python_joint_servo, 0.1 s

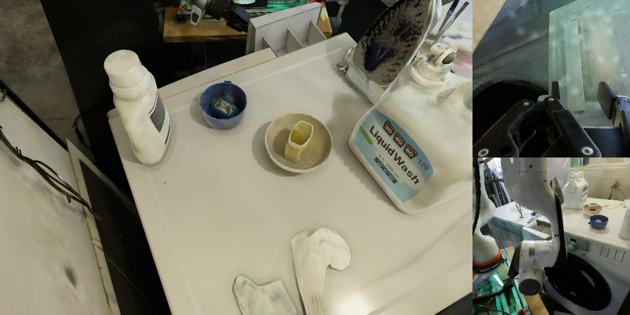R joints -39 21 -8 -164 69 112 -72, 221 19 -94, 34 84 -41, 56 17 81, 41. Camera 1047 -65 595, -46 1 -89, 4 100 -1
arm.servo_j([-0.683, 0.371, -0.148, -2.870, 1.197, 1.962, -1.252])
arm.gripper.move(0.041)

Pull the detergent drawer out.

arm.servo_j([-0.691, 0.281, -0.194, -2.866, 1.102, 1.927, -1.172])
arm.gripper.move(0.081)
